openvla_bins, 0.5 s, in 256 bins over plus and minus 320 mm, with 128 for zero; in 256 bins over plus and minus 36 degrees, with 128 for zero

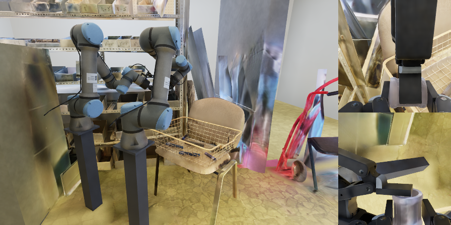R -65 -151 1413, -71 71 1, 65 65 39, 34. L -74 -150 1412, 79 48 38, 27 28 -92, 39. Camera 647, 0 -96 -29

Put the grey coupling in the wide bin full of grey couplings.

128 128 128 128 128 129 146 128 128 128 127 128 129 0
